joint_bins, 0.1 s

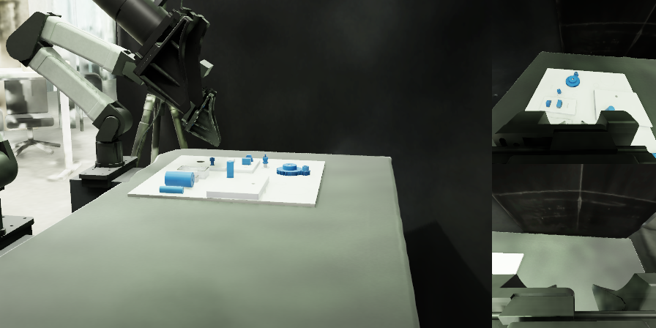R joints 1 71 70 -40 0 -1, 337 -243 236, 75 2 -66, 3 -100 1, 73. L joints 5 41 16 -7 -1 0, 251 277 82, 84 11 -53, 12 -99 -1, 32. Camera 558 -1025 333, -17 96 -22, 98 18 0

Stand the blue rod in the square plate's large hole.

128 128 128 128 128 128 252 117 141 137 123 127 128 108
